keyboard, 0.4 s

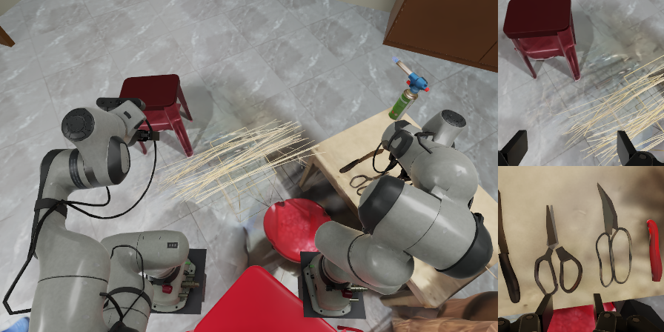R 567 977 484, 0 100 0, 37 0 -93, 44. L -351 774 514, 1 86 50, 100 1 -2, 88. Camera 1594, 0 89 46, 100 0 0

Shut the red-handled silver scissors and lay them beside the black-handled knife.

R> r1 w1
